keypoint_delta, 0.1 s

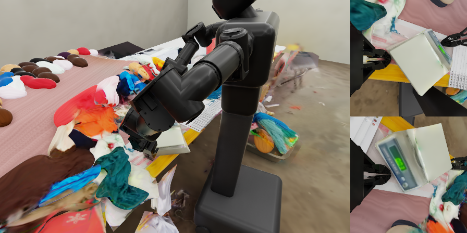R -75 716 993, -18 90 -39, -96 -7 28, 0. L -109 706 715, 10 93 36, 91 6 -41, 0. Camera 736, 0 56 83, 100 0 0

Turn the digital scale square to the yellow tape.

R513496487502498498503499499 L485494514497498505497497507
